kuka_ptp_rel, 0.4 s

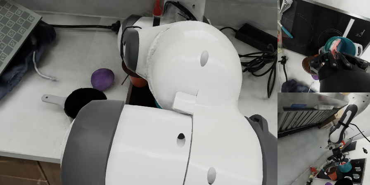R joints -18 30 17 -96 -8 132 -106, 708 -34 63, 13 3 -99, -94 -31 -13, 14. Camera 77 -34 758, 64 10 -76, 14 -99 -1

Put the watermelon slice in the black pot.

PTP_REL {A1 -0.37, A2 -3.34, A3 0.94, A4 3.12, A5 1.00, A6 -6.47, A7 -0.08}
GRIP(0.0)
